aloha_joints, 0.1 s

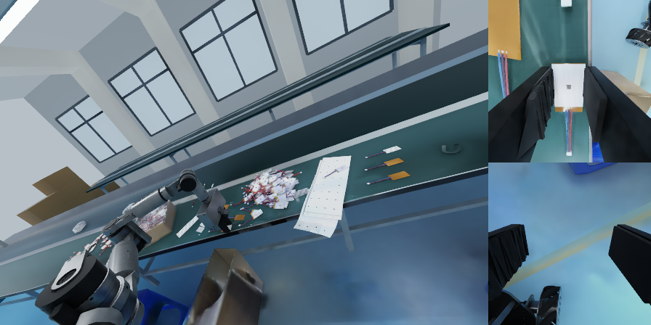R joints 119 -90 -59 -79 11 52 -10, 494 -392 -381, 27 2 -96, 2 -100 -2, 72. L joints -35 -7 -9 -107 -91 90 31, 616 569 15, 0 -1 -100, -92 -39 0, 26. Base. Head 41 34. Camera 360 15 516, 63 65 -42, 49 -76 -43
[-0.610, -0.122, -0.149, -1.865, -1.591, 1.568, 0.546, 0.36, 2.072, -1.571, -1.037, -1.385, 0.198, 0.902, -0.179, 1.00, 0.000, 0.000, 0.000, 0.721, 0.601]

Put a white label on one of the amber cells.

[-0.603, -0.121, -0.140, -1.862, -1.589, 1.556, 0.549, 0.34, 2.072, -1.571, -1.037, -1.385, 0.198, 0.902, -0.179, 1.00, 0.000, 0.000, 0.000, 0.720, 0.600]
